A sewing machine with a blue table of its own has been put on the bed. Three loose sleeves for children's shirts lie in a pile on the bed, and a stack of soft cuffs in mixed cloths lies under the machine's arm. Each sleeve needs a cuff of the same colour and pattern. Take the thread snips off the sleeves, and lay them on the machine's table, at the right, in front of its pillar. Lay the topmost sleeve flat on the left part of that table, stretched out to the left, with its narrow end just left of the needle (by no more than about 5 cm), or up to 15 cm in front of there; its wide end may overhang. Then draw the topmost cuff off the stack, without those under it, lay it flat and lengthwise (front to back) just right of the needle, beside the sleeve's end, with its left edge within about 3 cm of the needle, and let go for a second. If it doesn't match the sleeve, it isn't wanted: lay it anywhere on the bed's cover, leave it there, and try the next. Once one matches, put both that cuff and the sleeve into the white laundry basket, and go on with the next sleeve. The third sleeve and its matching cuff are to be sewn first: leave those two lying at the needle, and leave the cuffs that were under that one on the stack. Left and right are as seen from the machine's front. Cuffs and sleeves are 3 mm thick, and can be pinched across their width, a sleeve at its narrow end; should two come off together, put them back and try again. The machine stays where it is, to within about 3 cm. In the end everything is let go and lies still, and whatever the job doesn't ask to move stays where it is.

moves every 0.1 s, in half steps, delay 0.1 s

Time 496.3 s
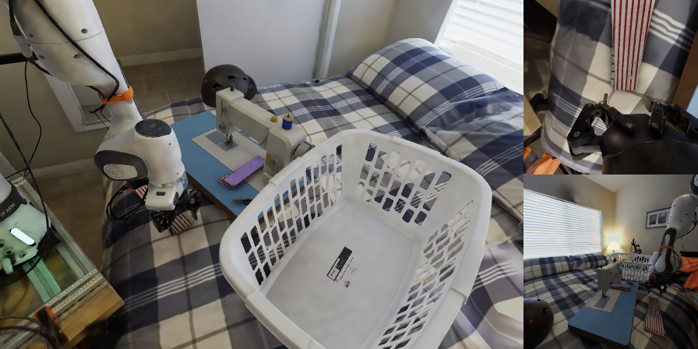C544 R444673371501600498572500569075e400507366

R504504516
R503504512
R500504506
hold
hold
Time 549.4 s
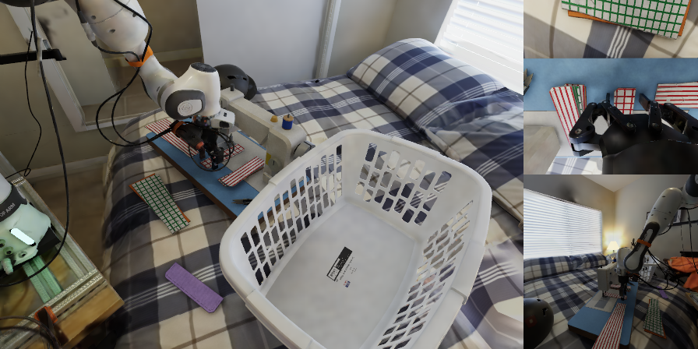C544 R454667435492600498429496570066e400515386

hold
hold
R497498497
R497500497
R497500497
R497498497
R497500497
R497500497
R497500497
R497500497
R497498497
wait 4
R500498500500500500471
R500498500500500500471
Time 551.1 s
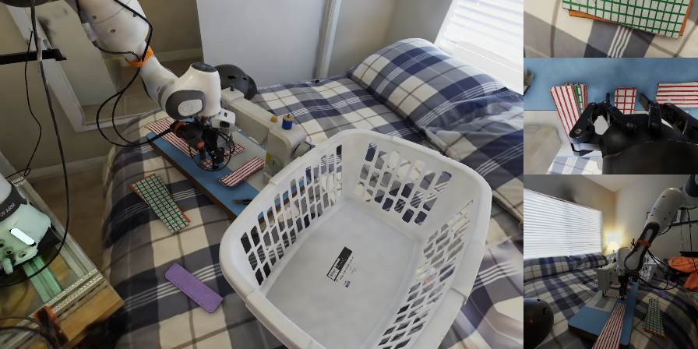C544 R455667434493600498428496570064e400515386

R500498500500500500474
R498498501500500500484
R498500501501500502490
R498500501500500500490
R498500501500500500490
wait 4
R490470497500504500490
R484438493500510500490
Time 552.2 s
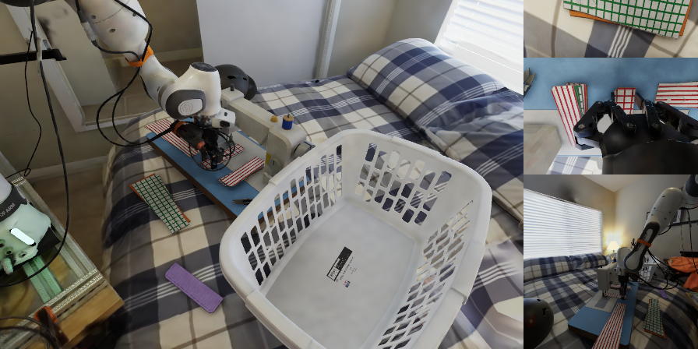C544 R455667434493600498428496570047e399514385

R474396489499524498490
R468360485499536496490
R462348481500546494490
R458348476500552494490
R459364469501554493490
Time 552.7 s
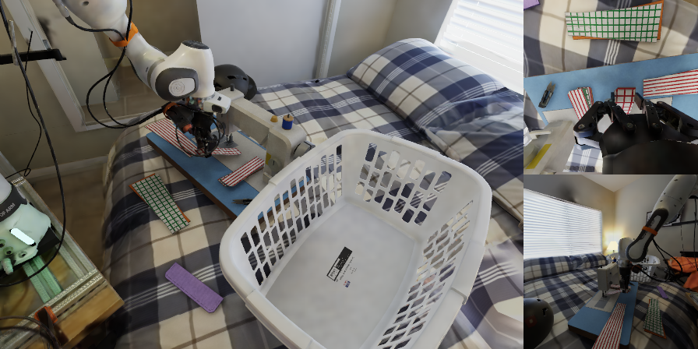C544 R452650433494600497441499581047e390505380

R464380463502556495490
R470398456502558495490
R474410452503558497490
R482426445505558496490
R486436439505556496490
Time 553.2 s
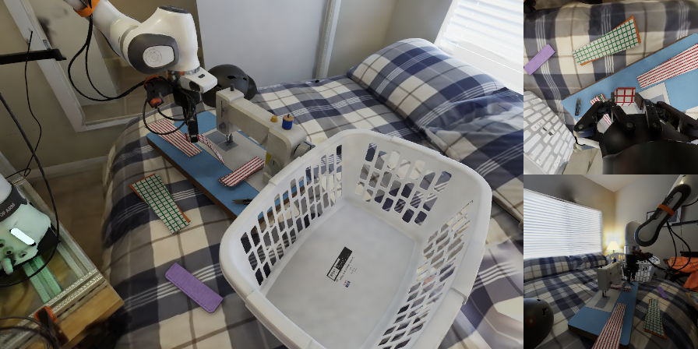C544 R447630426497600497472502596047e375493370

R493450428505556496490
R499460416506556498490
R501472437506542498490
R506484433504538499490
R510494429504538499490
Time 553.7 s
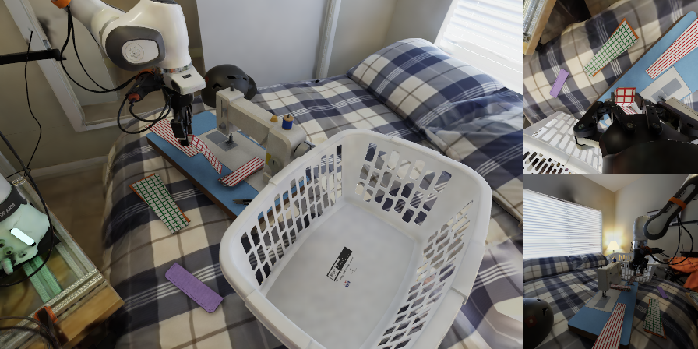C544 R447624412499600498503502600047e367489361

R512498428504536499490
R520504421505534496490
R526508419505534496490
R528514413504534494490
R523510439504526494490
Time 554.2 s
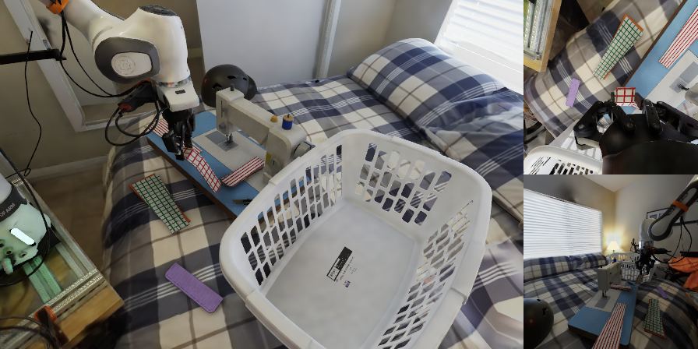C544 R448626397497600498524503597047e365488357

R525514438504524494490
R526520436504526494490
R530526425504528494490
R529522439504522494490
R531530438502522495490
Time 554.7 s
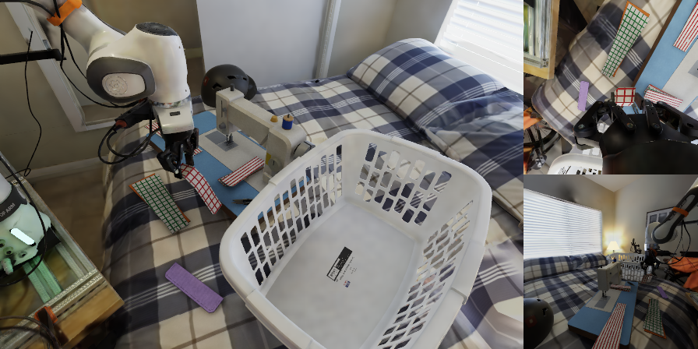C544 R450629384497600498539502592047e366489355

R533538437502522495490
R534548428503524497490
R533540442503518497490
R533546442503518497490
R533550442505516496490
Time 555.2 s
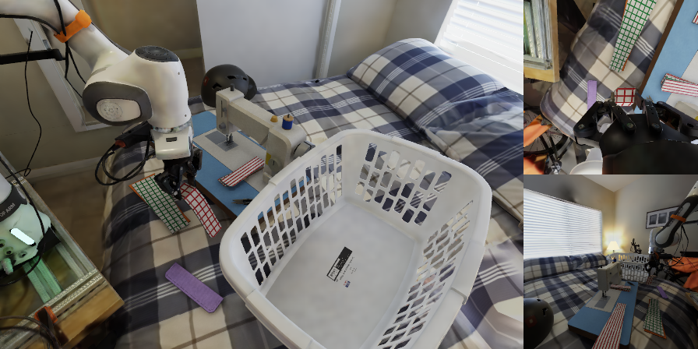C544 R452636371497600498551503586047e371490355

R533558433504518494490
R532548444502514495490
R527558444502512495490
R526566447502510495490
R524576441502510495490
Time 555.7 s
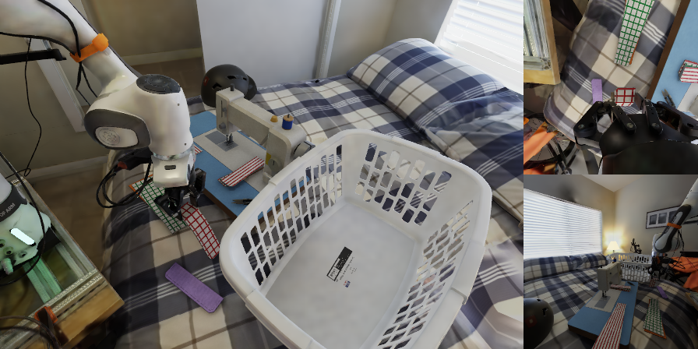C544 R453645362498600500559502581047e379492357

R524562452500506496490
R517570461
R515578473
R513590473
R514574477
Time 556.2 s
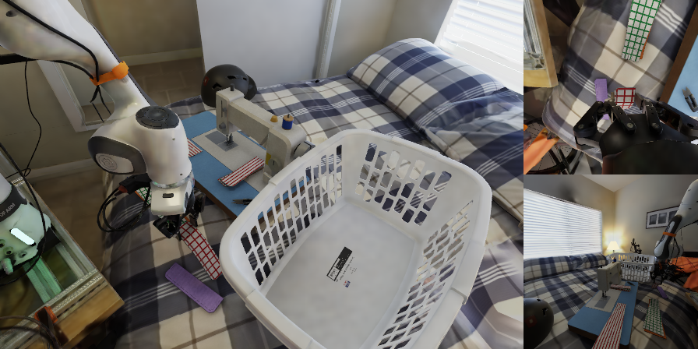C544 R452657355498600500562501579047e389498358

R512574482
R513568490
R512564497502496495490
R512560497500496496490
R513552495500496494490
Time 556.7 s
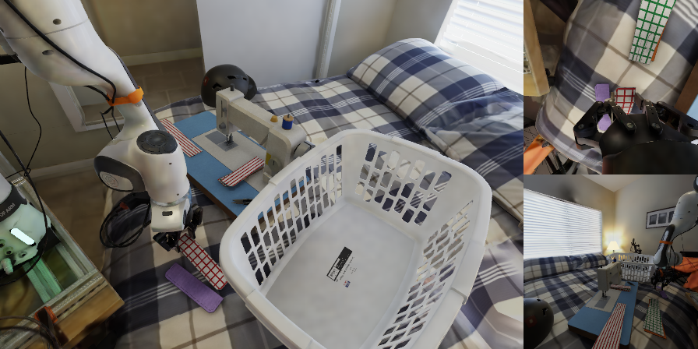C544 R449669354497600500561502579047e399504359

R519538493500498494490
R519532494
R521528494
R519526494
R519526494
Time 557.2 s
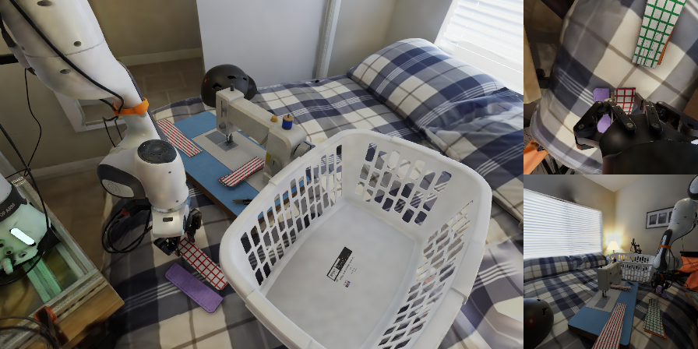C544 R448674354498600500559501580047e404508358

R517528493
R517528493
R519522493500500496520
R520518492500500496520
R522512491500500496519
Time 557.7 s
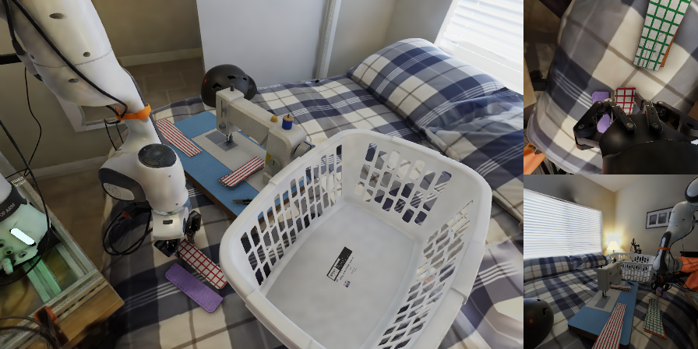C544 R447677355498600500559501580052e406511358

R522508489500500496509
R522508489
R520508490
R518508491
R511508496
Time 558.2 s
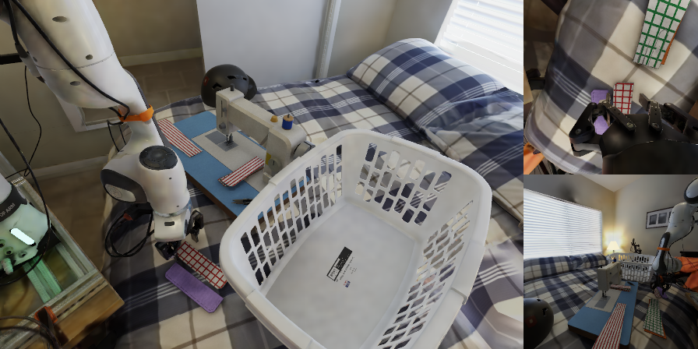C544 R449678354499600500559500581066e407511358

R506504498
hold
hold
hold
hold
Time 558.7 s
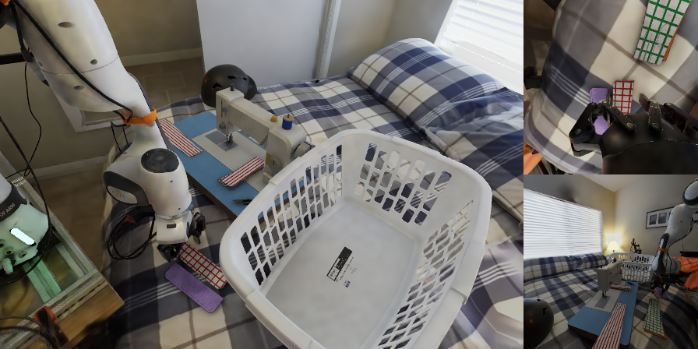C544 R450679354499600500559500581066e408512358

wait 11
R504472511500492500500
R508446520500484500500
R515438542498468501500
R516436556499456503500
R517450564500446504500
R517464564498444505500
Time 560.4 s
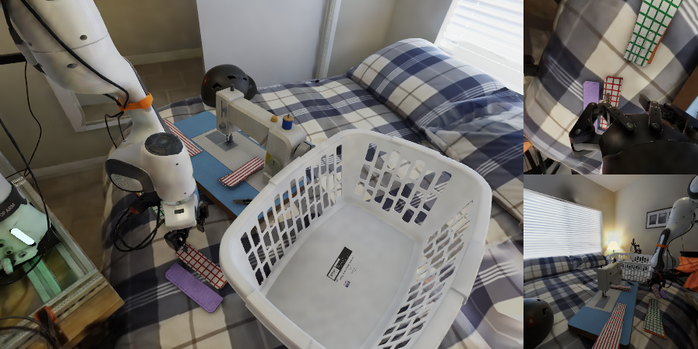C544 R454671360501600501547499588066e403508361

R519476559498442505500
R528486558496442506500
R530490559496442506500
R534490558496442506500
R535490559498442505500
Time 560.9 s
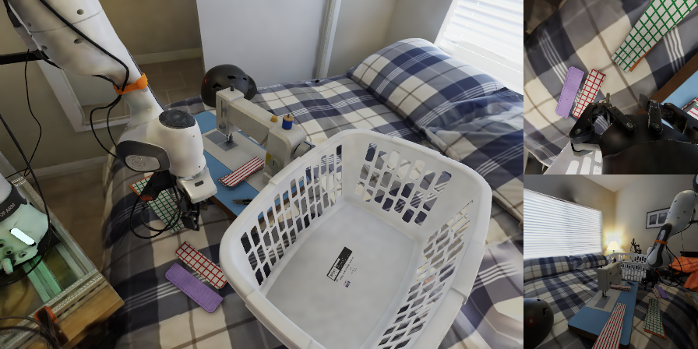C544 R458666374500600501513499599066e399505364

R535490559498442505500
R536490563498442505500
R536490563496442506500
R537490565496442506500
R538490567496442506500
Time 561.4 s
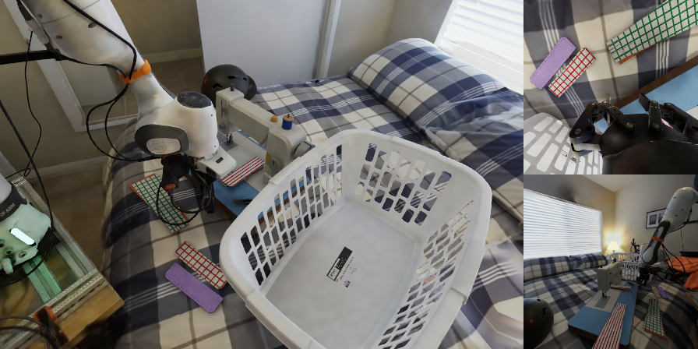C544 R463662386498600501478498597066e398505367

R538492567497442508500
R539494566497440508500
R541498565496440506500
R542504561496444506500
R534512542496458506500
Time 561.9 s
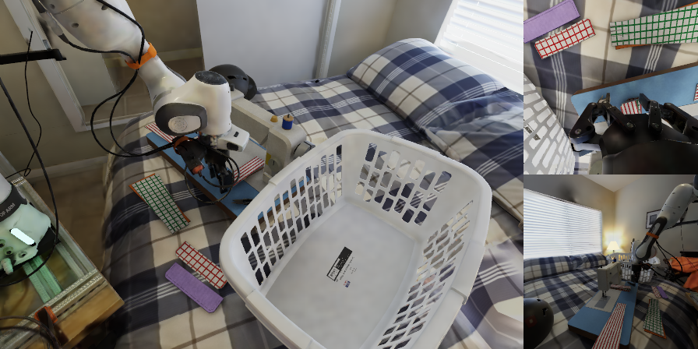C544 R469656400496600501444497583066e398506368

R531524535496464506500
R528532527495468504500
R527536524495472504500
R523534521495476504500
R520536512495482504500
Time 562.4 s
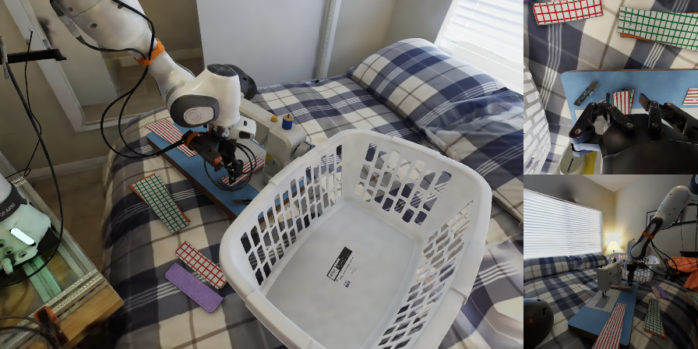C544 R473657408494600500428496570066e401509370

R517538506495488504500
R513540501495492504500
R513540499494492502500
R511540500494492502500
R511538500494494502500
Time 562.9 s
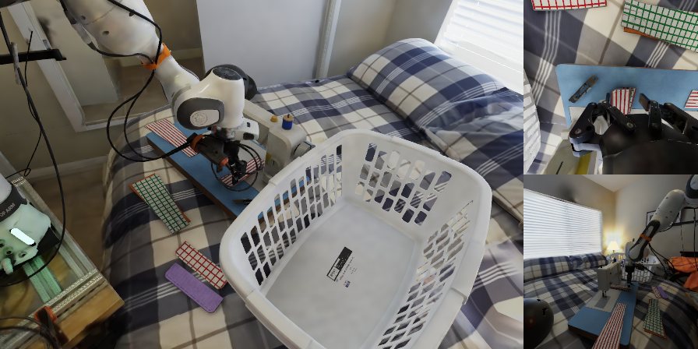C544 R474660410493600500425495566066e404512371

R511532500496496501500
R510526498496496501500
R510522498
R509520496
R509520496
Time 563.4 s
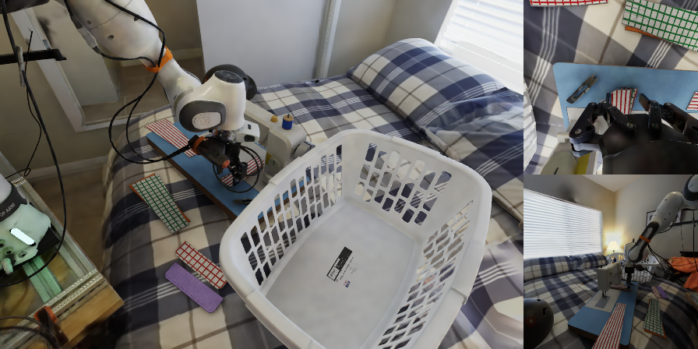C544 R474662410492600500424494565066e405514372

R507518497
R506514498
R503508497
R503502497
R501496497
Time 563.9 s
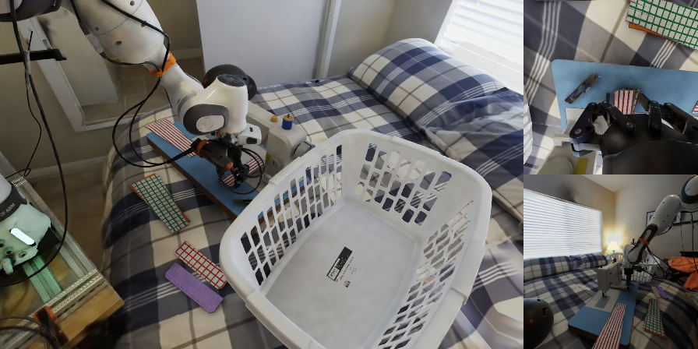C544 R475665410492600498423495563066e407516372

R499496498
R497496499
R496496500
R496496500
R496496500
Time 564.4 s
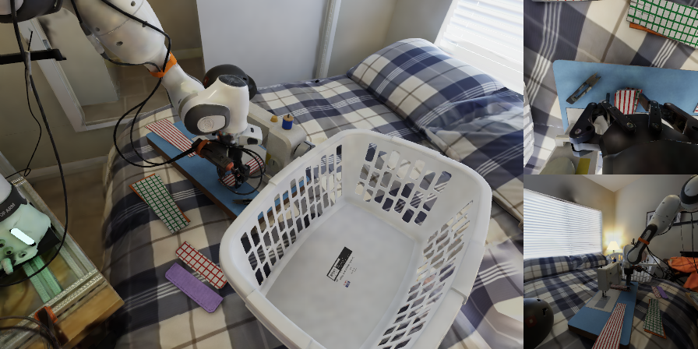C544 R476665410492600498423495564066e407516372

R496496500
R496496500
R496496500
R496496500
R497496499
R497496497
R497496497
R497498497
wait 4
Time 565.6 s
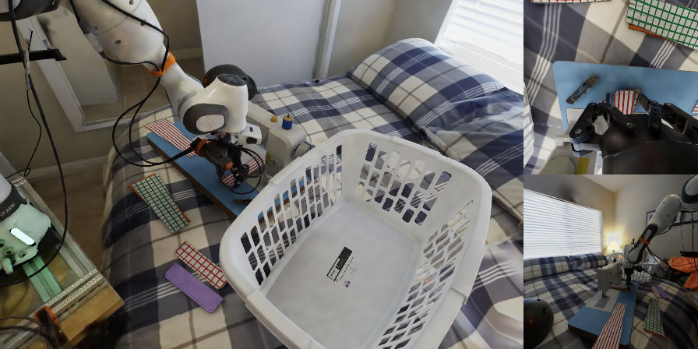C544 R475664410492600498423495564066e407516372

hold
R502500499499500498470
R503500501499500498470
R503500501499500498474
R503500501500500500484
R503502501500500500490
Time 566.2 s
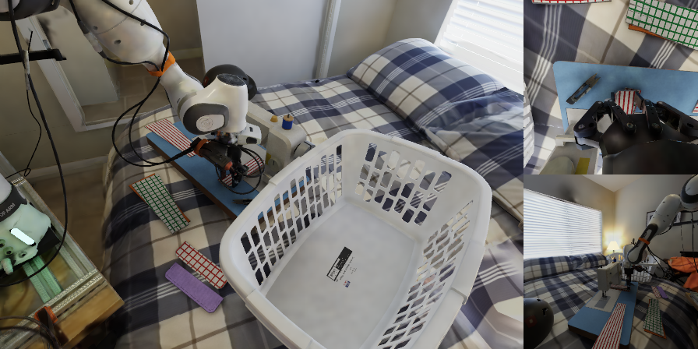C544 R475664409492600498423495564047e407515372

R501502502500500500490
R501502502500500500490
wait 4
R501484502
R501464502
R500454500
R497448499
R493460499
R489474500
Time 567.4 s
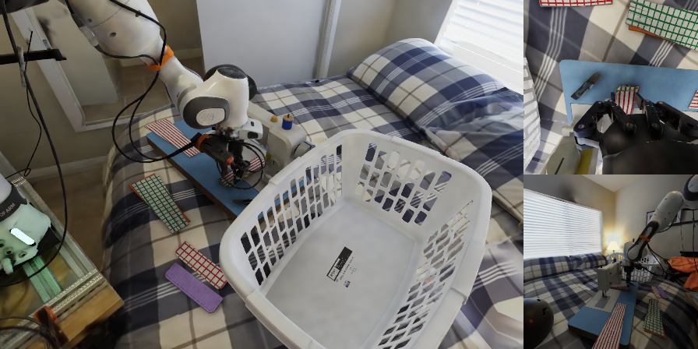C544 R477659410493600498423496564047e405513372

R487488499
R487494501
R489496500
R490496502
R492496501
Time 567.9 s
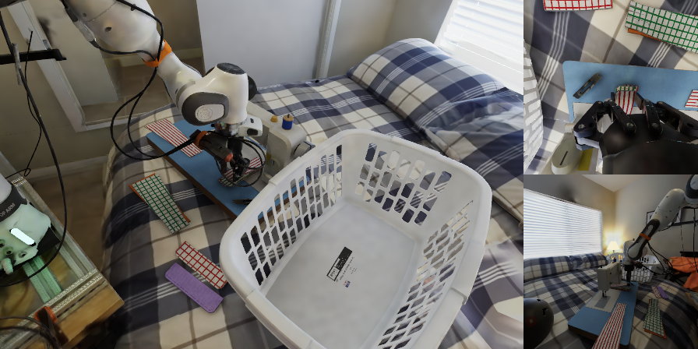C544 R476657409493600497423496564047e404512371

R494496502
R496496501
R497498503
hold
hold
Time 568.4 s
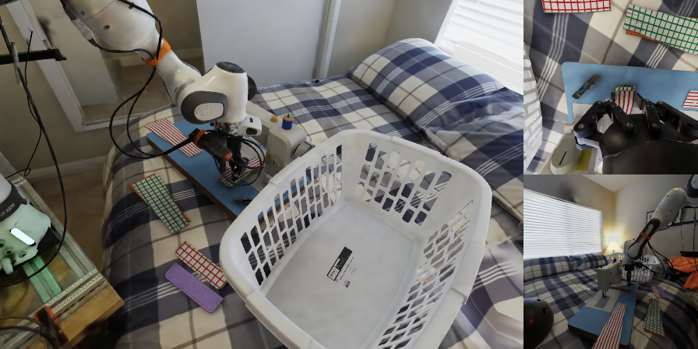C544 R475657409492600497423496564047e403511371

hold
hold
hold
R483498522
R464496545500502500490
R465496542
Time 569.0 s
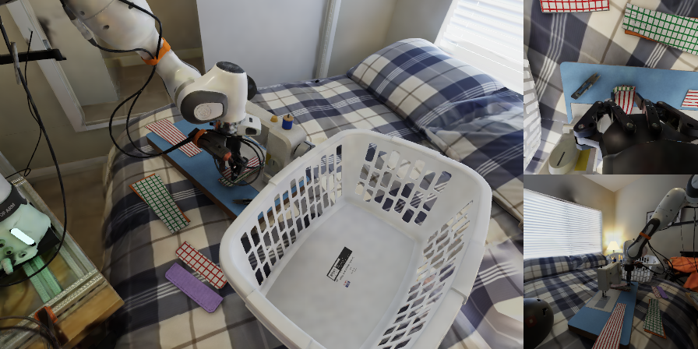C544 R474657411492600498423495564047e403511371

R457498554499506498490
R453500560499508496490
R448504568499510496490
R446512575499510496490
R452520573500510496490
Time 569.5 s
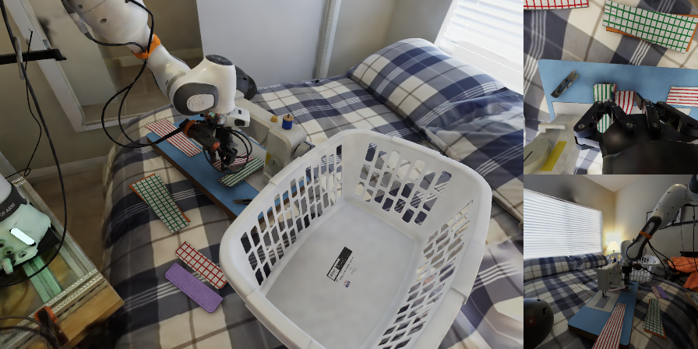C544 R466657420490600497424494565047e400510375

R461524563500510496490
R476524546500508496490
R486530534500508496490
R494536528500508496490
R496540523500508496490
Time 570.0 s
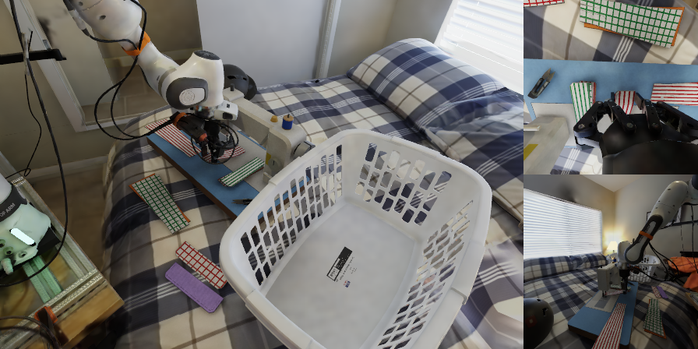C544 R456658431490599497426495567047e398510380

R498540522500506496490
R500538517500504496490
R505536513500504496490
R508536510500504496490
R510536509500504496490
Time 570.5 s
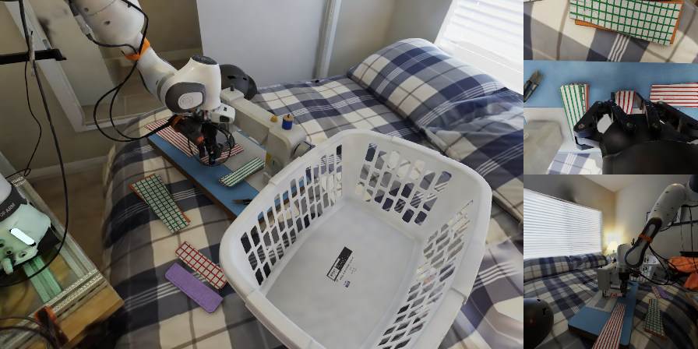C544 R454662433490599497427495568047e399512382

R509534507500504496490
R512530508500504496490
R512524508500504494490
R514520507500502494520
R514516507500502494520
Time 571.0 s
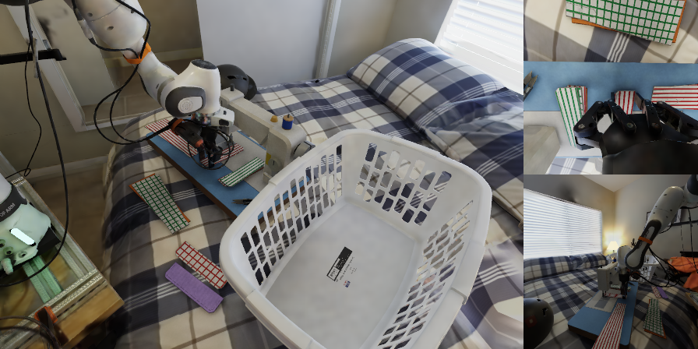C544 R453665433490599497428494569047e400514383

R514516507500502494519
R514516507500502496509
R512516504
R510512503
R510508503
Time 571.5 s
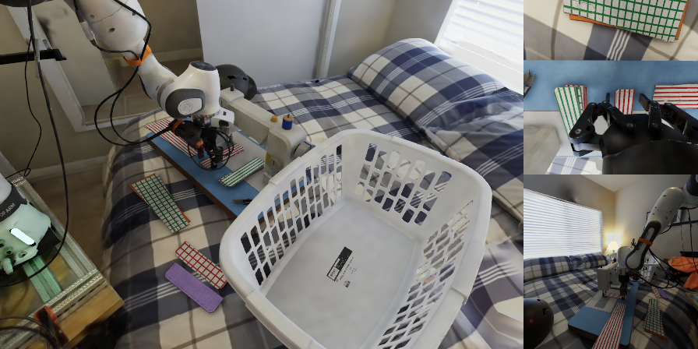C544 R454666434491600498428495569066e400515383

R508502503
R505500502
hold
hold
hold
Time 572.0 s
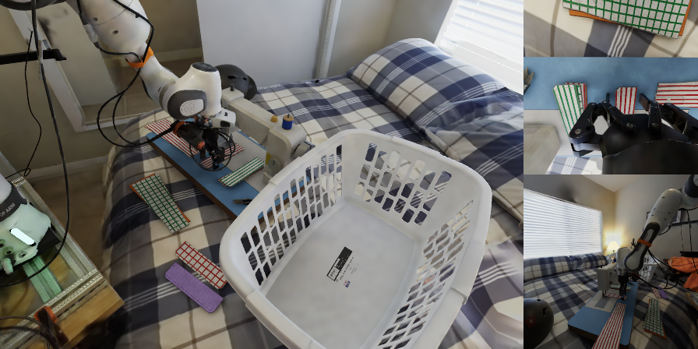C544 R455667435492600498428496569066e401516384

hold
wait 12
R500498500500500500470
R500498500500500500470
R500498500500500500474
R500498500500500500484
